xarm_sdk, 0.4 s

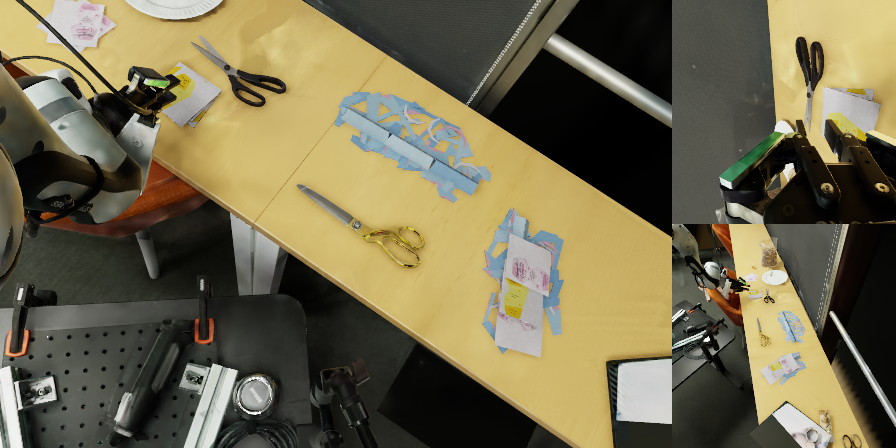R 667 -57 94, 72 -54 -43, -32 28 -90, 29. Camera 156 -197 852, 34 -16 -93, -5 -99 15
arm.set_servo_cartesian([667.3, -57.0, 94.3, -115.2, 1.9, -127.7])
arm.set_gripper_position(280)

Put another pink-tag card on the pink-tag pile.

arm.set_servo_cartesian([659.5, -268.6, 79.0, -117.0, 0.6, -153.4])
arm.set_gripper_position(282)
